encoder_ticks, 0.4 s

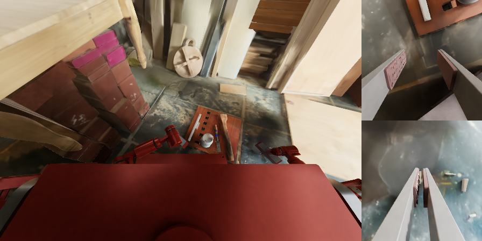R joints 108 -48 -117 -48 27 46 63, 348 -702 32, 21 -39 -90, -87 -49 1, 5. L joints -101 -112 153 -72 4 86 -22, 398 13 180, 16 -15 -98, -68 -73 0, 45. Torso joints 160. Base. Camera 115 2 928, 53 0 -85, 0 -100 0
3277,1501,719,1502,2354,2576,2769,5,893,773,3786,1224,2096,3022,1801,45,160,0,0,2048

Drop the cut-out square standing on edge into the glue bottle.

3260,1526,732,1438,2357,2619,2781,0,893,773,3786,1224,2096,3022,1801,45,160,0,0,2048
